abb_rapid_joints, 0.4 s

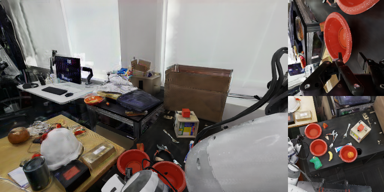R joints 65 83 -31 -74 -46 139 46, 623 328 76, 67 -53 -52, -39 35 -85, 40. Camera 249 563 653, 70 -60 -38, -65 -76 0
MoveAbsJ [64.5,83.3,-31.2,-73.8,-45.9,139.3,46.2], vmax, fine, tool0;
g_MoveTo 39.6;

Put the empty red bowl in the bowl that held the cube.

MoveAbsJ [63.2,83.6,-30.0,-73.0,-44.9,139.2,44.1], vmax, fine, tool0;
g_MoveTo 40.4;
